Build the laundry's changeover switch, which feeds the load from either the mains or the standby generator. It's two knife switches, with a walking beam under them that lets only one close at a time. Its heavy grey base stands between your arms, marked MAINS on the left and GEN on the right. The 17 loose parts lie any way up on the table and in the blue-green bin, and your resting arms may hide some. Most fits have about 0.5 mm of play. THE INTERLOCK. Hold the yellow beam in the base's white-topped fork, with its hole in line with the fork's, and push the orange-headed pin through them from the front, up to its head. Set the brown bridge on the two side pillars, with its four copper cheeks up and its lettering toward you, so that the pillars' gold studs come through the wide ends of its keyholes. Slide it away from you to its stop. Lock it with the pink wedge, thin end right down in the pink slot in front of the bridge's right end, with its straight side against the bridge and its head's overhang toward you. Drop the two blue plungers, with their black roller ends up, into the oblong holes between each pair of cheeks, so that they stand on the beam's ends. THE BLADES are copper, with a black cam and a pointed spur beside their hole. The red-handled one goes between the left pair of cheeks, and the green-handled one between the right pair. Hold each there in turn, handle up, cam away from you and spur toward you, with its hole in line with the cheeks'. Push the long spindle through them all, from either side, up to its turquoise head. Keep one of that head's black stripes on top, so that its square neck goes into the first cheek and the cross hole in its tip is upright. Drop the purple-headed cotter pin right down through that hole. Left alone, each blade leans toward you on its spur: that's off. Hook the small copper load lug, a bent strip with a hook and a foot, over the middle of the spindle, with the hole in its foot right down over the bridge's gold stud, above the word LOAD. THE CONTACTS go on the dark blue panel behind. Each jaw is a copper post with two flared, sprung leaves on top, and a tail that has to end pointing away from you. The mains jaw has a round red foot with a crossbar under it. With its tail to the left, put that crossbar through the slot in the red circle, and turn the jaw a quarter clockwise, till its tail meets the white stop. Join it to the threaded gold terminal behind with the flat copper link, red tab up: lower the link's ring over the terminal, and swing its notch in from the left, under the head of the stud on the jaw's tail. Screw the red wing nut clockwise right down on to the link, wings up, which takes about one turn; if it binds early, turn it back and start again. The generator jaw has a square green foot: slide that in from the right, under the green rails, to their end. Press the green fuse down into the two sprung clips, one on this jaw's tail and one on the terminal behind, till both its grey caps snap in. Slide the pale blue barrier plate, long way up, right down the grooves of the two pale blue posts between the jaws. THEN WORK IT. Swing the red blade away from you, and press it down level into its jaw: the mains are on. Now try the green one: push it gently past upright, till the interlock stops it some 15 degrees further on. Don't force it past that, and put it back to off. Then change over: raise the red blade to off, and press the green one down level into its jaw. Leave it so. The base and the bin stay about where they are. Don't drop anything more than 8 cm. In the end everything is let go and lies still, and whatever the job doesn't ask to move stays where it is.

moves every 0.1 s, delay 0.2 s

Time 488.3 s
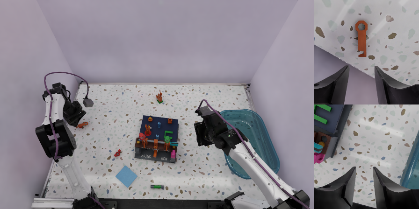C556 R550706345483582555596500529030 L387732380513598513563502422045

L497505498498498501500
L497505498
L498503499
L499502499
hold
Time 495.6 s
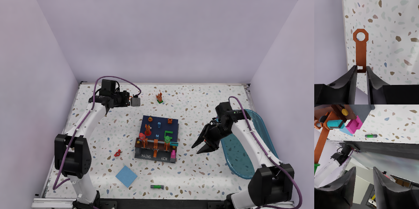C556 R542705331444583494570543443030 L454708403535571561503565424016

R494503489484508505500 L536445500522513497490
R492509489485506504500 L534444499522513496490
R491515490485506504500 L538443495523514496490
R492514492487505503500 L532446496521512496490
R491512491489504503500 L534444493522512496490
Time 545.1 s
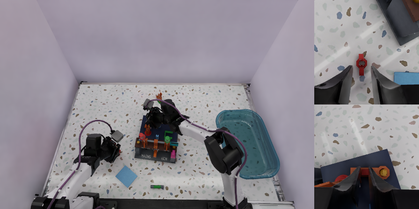C556 R484727379419548535540501592014 L448738341541571558581501441032

R499514501497501498490
R499514501497501498490
R499513501497501498490
R500510500497500498490
R500507499497500498490
R500504496498496498490
R499500494498492499490
R500501493498489499490
R501501493498487498490
R501501493498485498490
R502500493498485498490
R502500493498485498490
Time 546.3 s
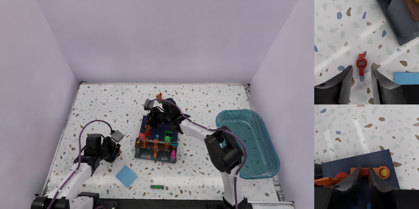C556 R484727379416548527532501595014 L448738341541571558581501441032

R502500492498485498490
R503500493499484498490
R503500492499484498490
R504500495500486498490
R503500498500488498490
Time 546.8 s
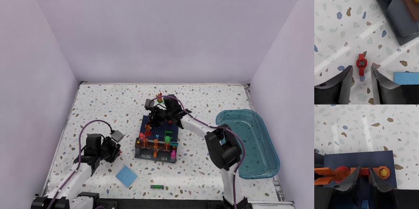C556 R485727378413548513516502599014 L448738341541571558581501441032

R503500499500491498490
R502500499500493498490
R502500499501495498490
R500500500500500500490
hold
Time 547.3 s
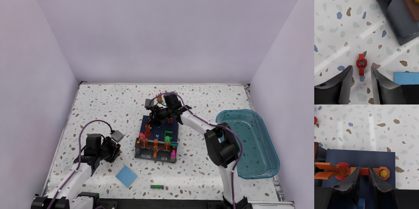C556 R486727378413549506508503600014 L448738341541571558581501441032

hold
hold
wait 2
R500500500500500499516
R500500500500500499516
R500500500500500499515
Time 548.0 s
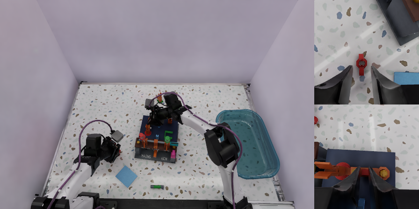C556 R486727378413548505508503600014 L448738341541571558581501441032

hold
hold
hold
hold
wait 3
R500498501
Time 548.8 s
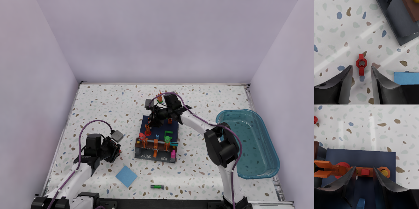C556 R486727378413549505508503600029 L448738341541571558581501441032

R500497501
R499497502
R499498502
R499498502
hold
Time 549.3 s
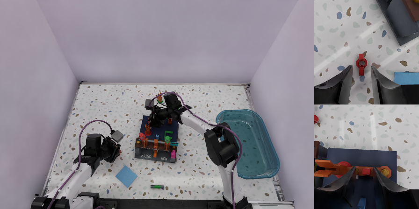C556 R486727378413549505508504600029 L448738341541571558581501441032

hold
hold
L503506504
L505511508499499500500
L506514510
L505510510
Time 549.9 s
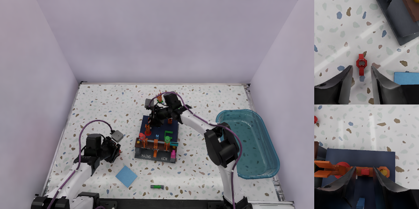C556 R486727378413549505508503600029 L448739342541571557581500441032

L505506511
L505504511503498500500
L505506509
L505507508
L504505507
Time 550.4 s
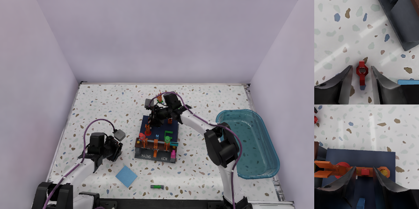C556 R486727378413549505508503600029 L450743344541572556581500441032

L504505506
L504505505
L503504504
L502503502
L501501501
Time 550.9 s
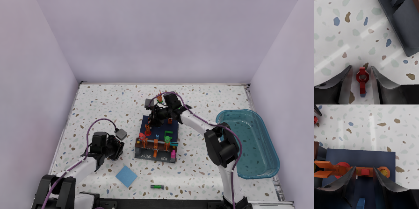C556 R486727378413549505508503600029 L451745346540572557581500442032

L501501501
hold
hold
hold
hold
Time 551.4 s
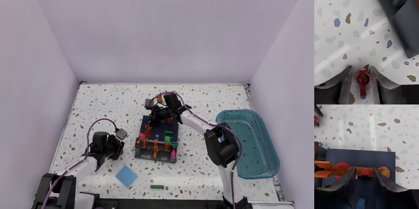C556 R486727378413549505508503600029 L451745347540571557582501442032

hold
hold
L500500500499500500467
L500500499499500500467
L500500499499500500478
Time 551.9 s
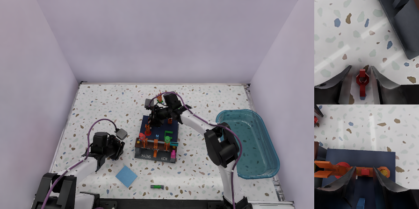C556 R486727378413549505508503600029 L451745347540571558582501443022

L500500499500500500492
L500500499500500500492
L500500499500500500492
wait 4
R501497499
R503494499501500501500
R505488498 L500498498
R508482498502499502500 L500495497499500500492
R514477497502500501500 L500489497
R521471497501501500500 L499482498
R532467494498507496500 L500471510501496500492
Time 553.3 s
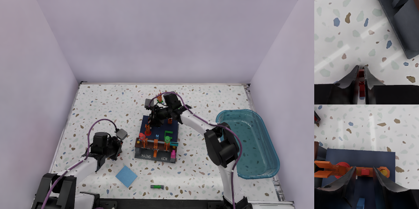C556 R486727378413549505507502600029 L451745346540572557582500443008

R541467493496514493500 L501460523502493501492
R537475494495513493500 L502465525503493501492
R537483490493516492500 L504467530501491501492
R536491487490517491500 L505473530498488501492
R537497484488518490500 L506473533497487501492
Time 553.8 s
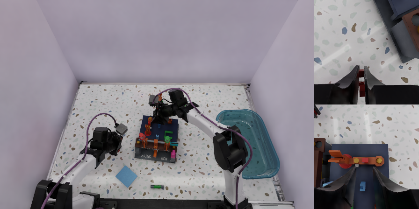C556 R493716378415552513515500599029 L452736350536571560585502447008

R538493484489519491500 L510472538498486500492
R538489485491520492500 L511474537497485500492
R540490483491521492500 L514474538497485500492
R533493487492517493500 L510480529498488500492
R533495487492517493500 L511480528499488500492
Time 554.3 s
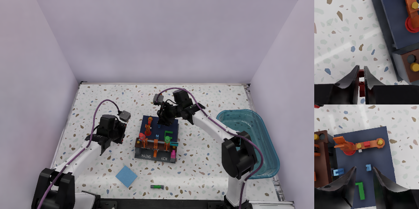C556 R502713373424561523533505594029 L458727363528574562591501458008

R535497486491518493500 L513480528499487501492
R539498482490520492500 L519476535499486501492
R534497484492517494500 L515479529500488500492
R534495484493517494500 L515480527500487500492
R536497482493518494500 L516482526500486500492
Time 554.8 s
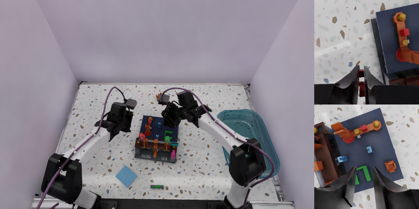C556 R510710370433567531548507588029 L466720374521574564595500469008

R540500480492520493500 L523478532501485500492
R535500483493517494500 L518482526502488500492
R535498483494518494500 L518483523502487500492
R536500482494519494500 L519484523502486500492
R541502478493521493500 L527481529503485499492
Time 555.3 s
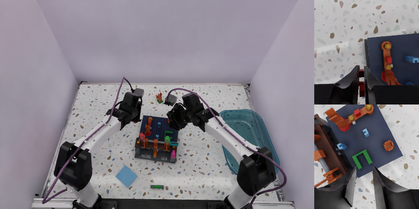C556 R518707366441571539561507579029 L475715382514574566598500480008

R535502481494517495500 L522485523503488499492
R537500481495519495500 L522493519503490499492
R541502479494521494500 L522500517503491498492
R542505477494522493500 L527501520503492498492
R546503474494524493500 L521511516502495499492
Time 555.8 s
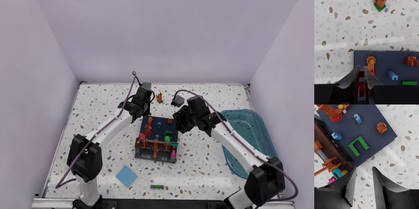C556 R526706361452575546573506568029 L485712389508572569600498491008

R547503473495525493500 L511516512501496500492
R545505474495523494500 L500516509501496501492
R542506476495522494500 L498514509502496501492
R537508479496519495500 L497515508502497501492
R533511481495517495500 L496515508501497501492
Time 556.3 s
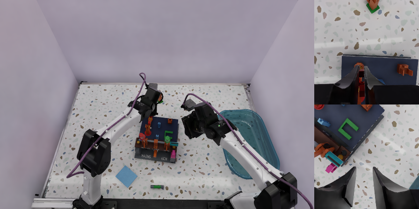C556 R538703353466578553586503551029 L492718391507573568600497493008

R529511482496515495500 L496513508501497501492
R526510485496514496500 L497510508501498501492
R522509488496511496500 L497507508
R520509488496510497500 L497505508502498501492
R520509488497510497500 L497503508502498501492
